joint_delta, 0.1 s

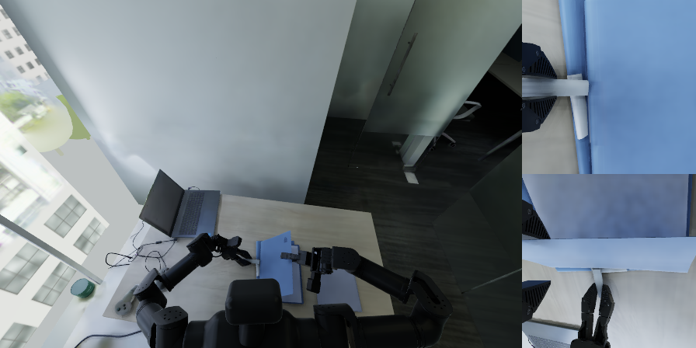R joints -27 -98 39 -139 31 -21 33, 345 -165 182, 38 50 -77, 5 83 56, 44. L joints -41 42 -56 -99 12 26 -62, 395 24 22, -9 -66 -75, -99 14 0, 20. Camera -80 -13 1254, 67 -3 -74, -4 -100 1

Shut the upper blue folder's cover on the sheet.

R521462551533554497396501 L500500500500500500500480
